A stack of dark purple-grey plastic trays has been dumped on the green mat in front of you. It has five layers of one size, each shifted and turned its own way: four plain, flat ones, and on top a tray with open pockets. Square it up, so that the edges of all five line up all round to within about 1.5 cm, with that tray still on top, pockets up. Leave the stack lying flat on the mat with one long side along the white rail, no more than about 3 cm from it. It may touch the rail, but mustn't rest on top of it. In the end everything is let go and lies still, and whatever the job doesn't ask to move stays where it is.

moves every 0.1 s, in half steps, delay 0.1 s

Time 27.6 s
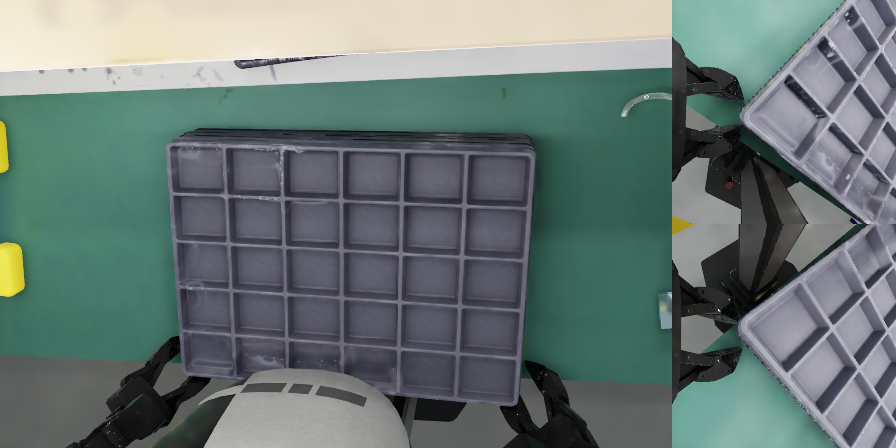C609 R523746125466590529565500576034e542612064 L400745124535589528565499424034e381616057

R490496541503494503500 L500498532502498501500e470508509
R491496548504496502500 L501496535
R493496553 L503496536504498500500
R494494556506496500500 L502494538
R500500500500500500500 L500500500500500500500
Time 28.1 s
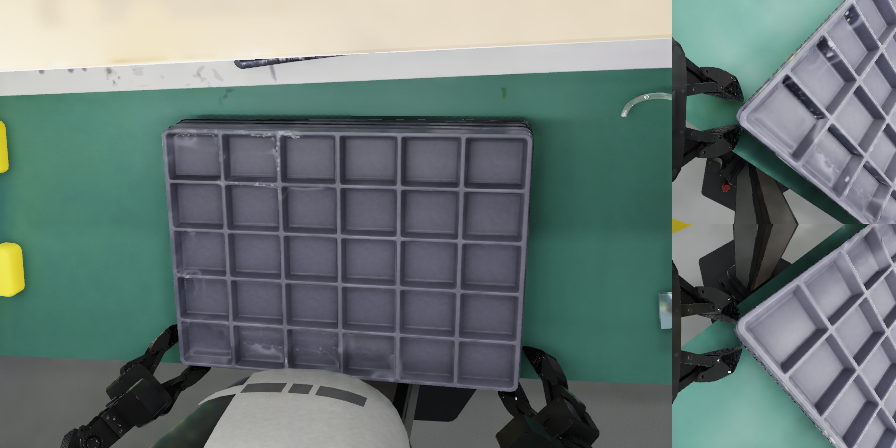C609 R522746130465590526563502578034e548614066 L399746128534590527566498425035e378618058

R500500500500500500500 L500500500500500500500
R500502478 L499502493
R500502485
R499502491
hold
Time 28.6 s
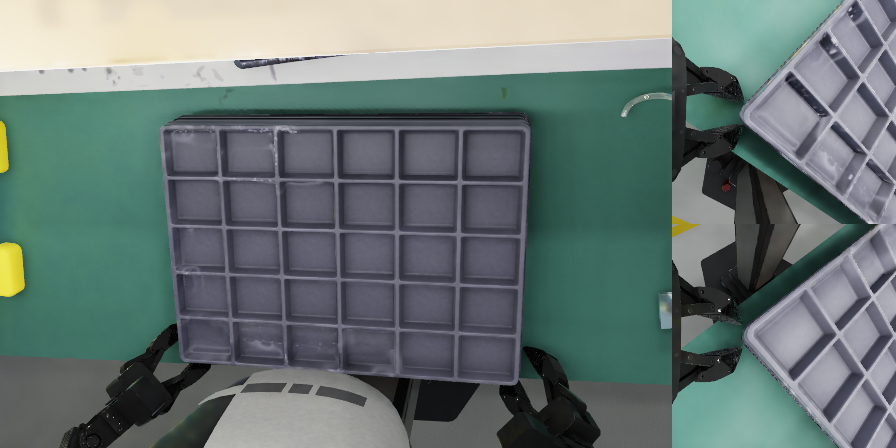C609 R522746130465590526563502578034e548614066 L399746128534590528566498425034e378618058

hold
R498494506502500501500 L503490508504500500500
R495486511506500500500 L506484511506502500500
R495488524 L502488516504500502500
R496496531500498500500e520512510 L496496520502496501500
R496498542500496500500e527520513 L498498527e484510507
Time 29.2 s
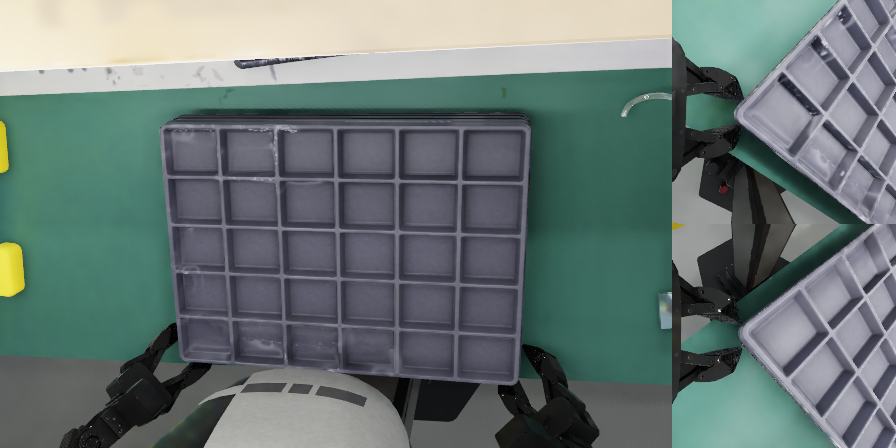C609 R522745133465590528563501577034e548614066 L400744130534589529566499425034e378618058

R493498543 L497496533e482512508
R493496549504496502500 L498496536504498502500
R493496549504496502500 L500496532
R505494530 L490496513
R516494509 L483496495
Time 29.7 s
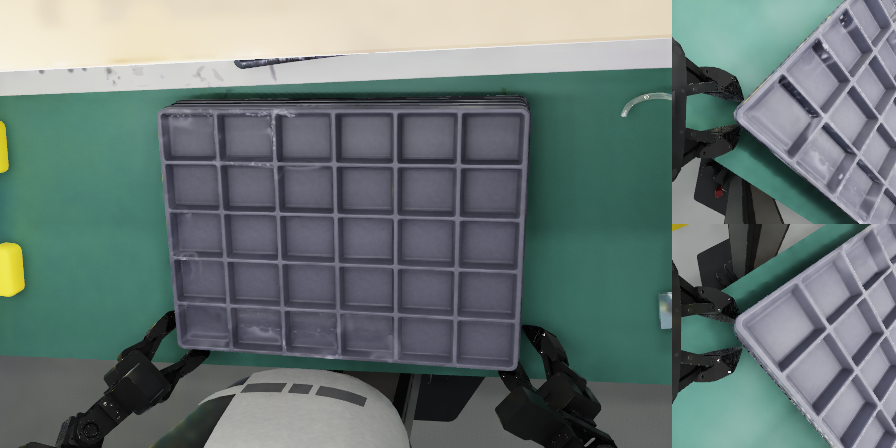C609 R521744140464589526561501579034e552617068 L400743136534589531567500426035e376619059

R516496498 L481500488
R521480487 L477482482
R522458483 L475460481e494442500
R517470485 L479470483e493454501
R507490494 L490490492
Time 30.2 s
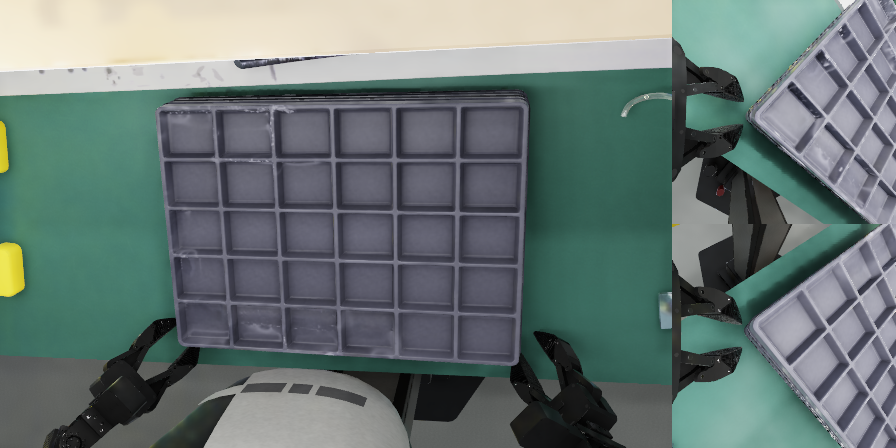C609 R526739137464589527561500579034e552612068 L395738132534589531568500426034e375613059

hold
hold
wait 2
R512466486503500503540 L485466489503500497540
R525432471507502509540 L472430478507500492540
R540420456505502509540 L458418466507502492540
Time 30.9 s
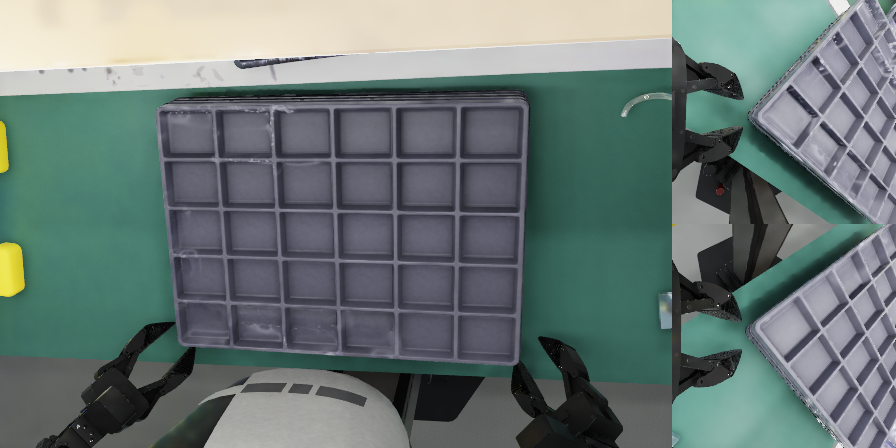C609 R527731137460586531561500579061e550604068 L394731131537586534567501426060e375605059

R546422452504502506532 L456420460505502493533
R542420455504502506520 L456422460504502495521e496410524
R540420454504504506511e498416527 L458420461505502493512e492414529
R528456468e508446523 L473456472502502496505
R513490479 L485490483
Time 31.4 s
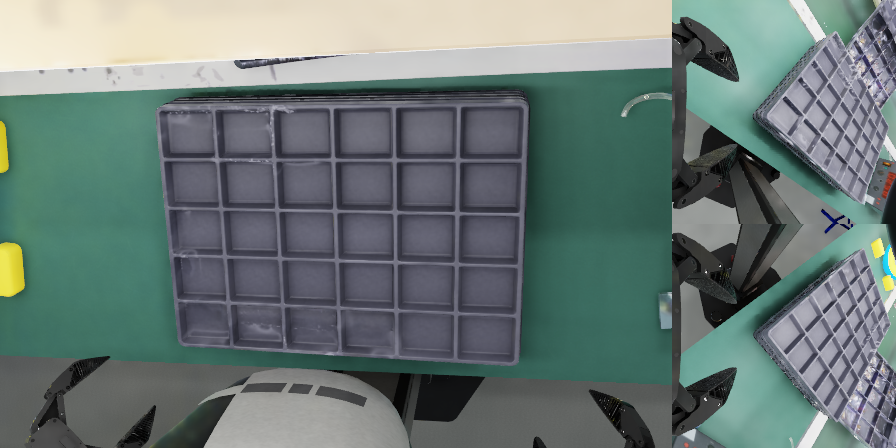C609 R535713127456582536563500578092e547586070 L386712124544581538566500425093e376587063

L497500497
hold
hold
hold
hold
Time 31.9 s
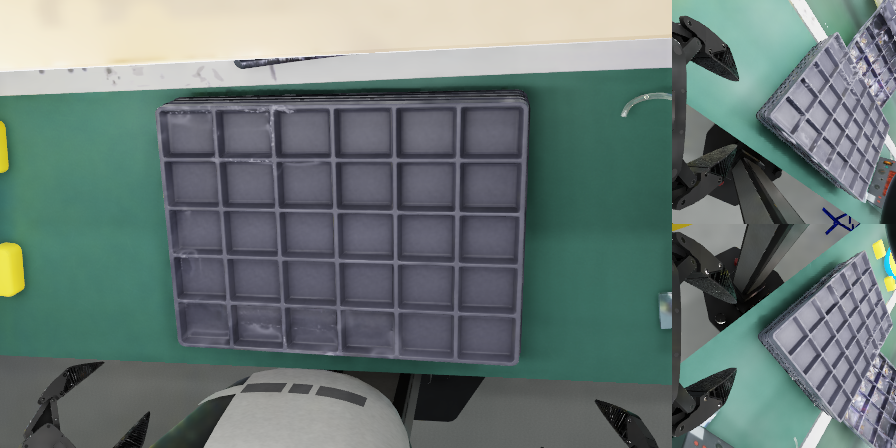C609 R535713127456582535563500578092e548584071 L386712124543582538566500425093e376585063

hold
hold
hold
hold
hold
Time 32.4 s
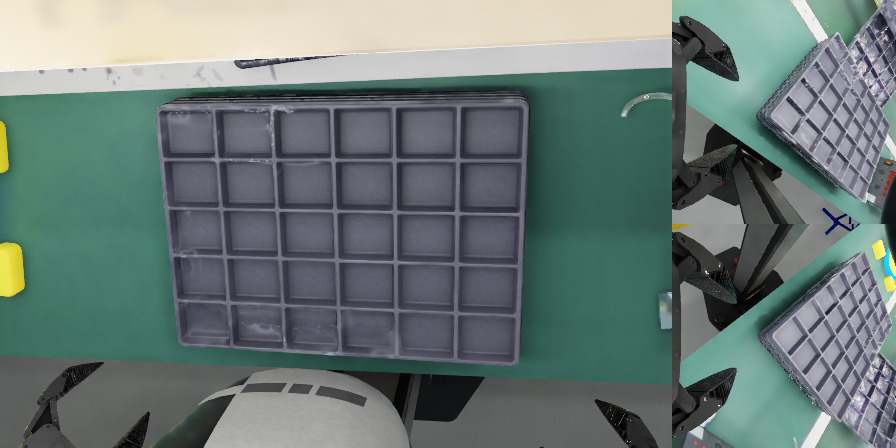C609 R535713127455582536563500578092e548584071 L386712124543582538566500425093e376585063

hold
hold
hold
hold
hold
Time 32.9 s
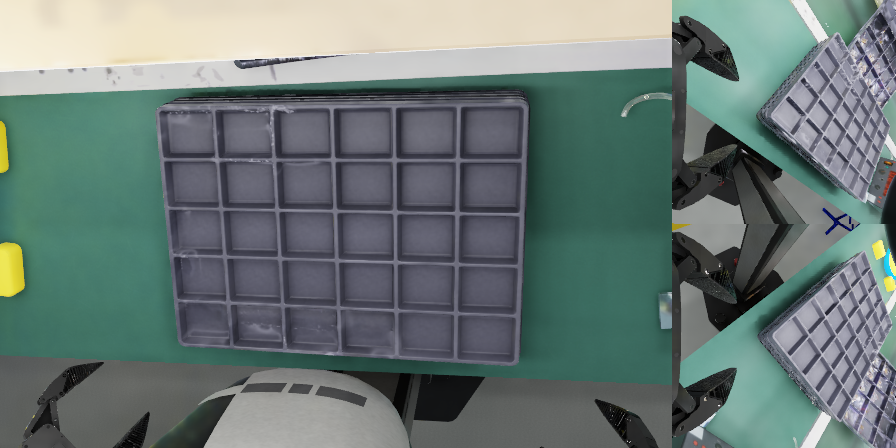C609 R535713127455582536563500578092e548584071 L386712124543582538566500425093e376585063

done
